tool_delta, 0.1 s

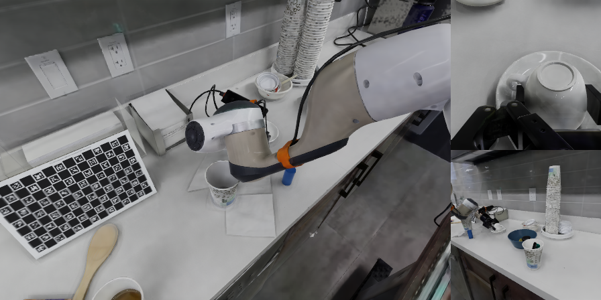R 120 553 598, 55 54 64, 76 0 -65, 61. Camera 581, 0 74 67, 100 -1 0

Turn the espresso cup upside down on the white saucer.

R501499503499501501514
